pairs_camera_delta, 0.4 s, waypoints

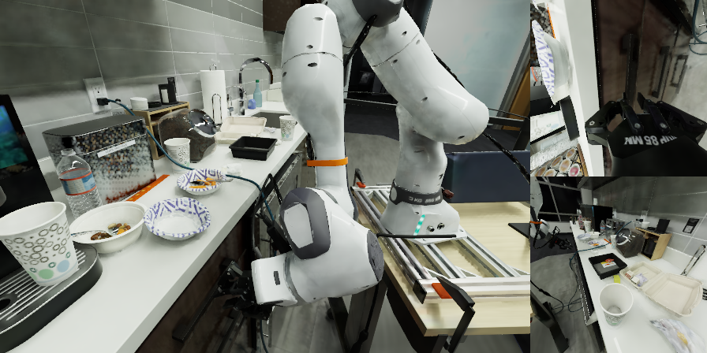R -91 264 534, -74 44 52, 58 80 15, 31. Camera 377, 0 -90 -43

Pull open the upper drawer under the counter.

position x=-30 y=+10 z=+24 rotation rx=-0.2 ry=+0.1 rz=+0.1 grip=-1
